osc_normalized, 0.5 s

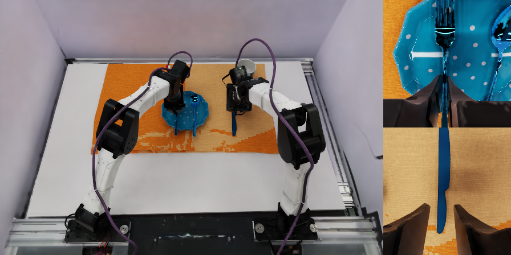R 448 -180 67, 49 -2 -87, -3 -100 1, 33. L 461 59 40, 37 -5 -93, 1 -100 6, 4. Camera -168 11 964, 51 -1 -86, -1 -100 1

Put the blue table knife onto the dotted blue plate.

[-0.008, -0.005, -0.230, -0.002, 0.001, -0.068, 0.22, -0.004, -0.006, 0.048, 0.004, 0.011, -0.001, 0.51]
